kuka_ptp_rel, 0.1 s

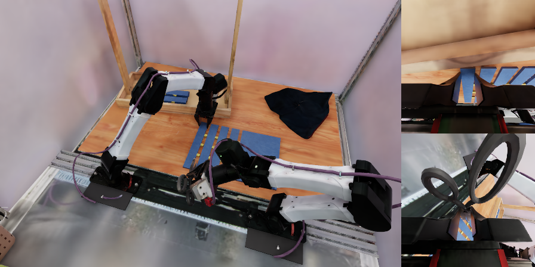R joints 77 54 26 -5 -27 -73, 23 3 125, -29 83 -48, 42 56 72, 25. L joints -34 133 110 -60 -4 -32, 369 53 14, 13 0 -99, -1 -100 0, 35. Camera -325 -133 810, 61 18 -77, 28 -96 0

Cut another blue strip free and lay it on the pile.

R: PTP_REL {A1 -1.05, A2 0.64, A3 0.51, A4 -0.15, A5 -1.05, A6 -0.81}
R: GRIP(0.0)
L: PTP_REL {A1 0.36, A2 -2.49, A3 -3.63, A4 2.80, A5 0.49, A6 -0.22}
L: GRIP(19.7)
